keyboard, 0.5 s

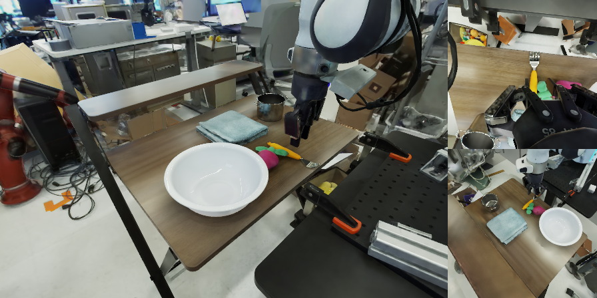R 179 312 479, 0 100 0, -67 0 -74, 43. Camera 377, -2 58 82, 100 3 0

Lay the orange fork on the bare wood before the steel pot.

> f23 s1
